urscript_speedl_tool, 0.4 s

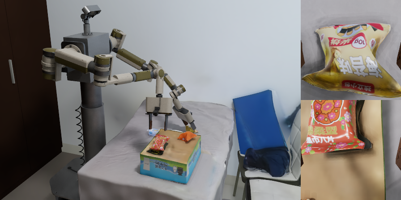R 42 717 1518, -4 93 -36, -91 11 40, 82. L 276 892 1922, 45 85 28, 53 0 -85, 80. Camera 937, 0 34 94, 100 0 0

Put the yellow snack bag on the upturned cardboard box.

speedl(in_tool([-0.214, 0.157, -0.020, 0.20, -0.16, 0.45]), a=5) # right
rq_move(4) # right
speedl(in_tool([-0.006, -0.003, 0.031, 0.00, 0.00, -0.01]), a=5) # left
rq_move(30) # left
